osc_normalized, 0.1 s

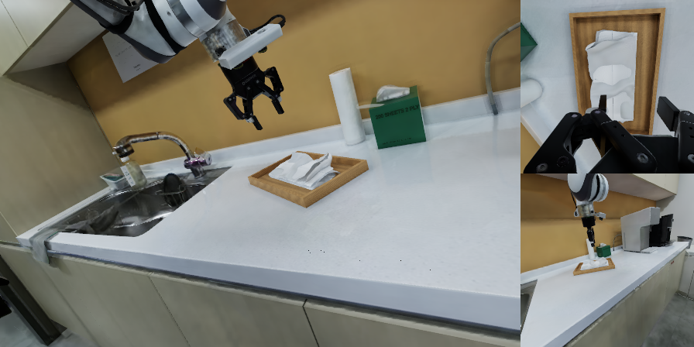R 735 194 185, 18 -10 -98, -84 51 -21, 60. Camera 162 -199 294, 73 61 -31, 51 -79 -34

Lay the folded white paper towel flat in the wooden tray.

[0.000, 0.000, 0.000, 0.000, 0.000, 0.000, -0.44]
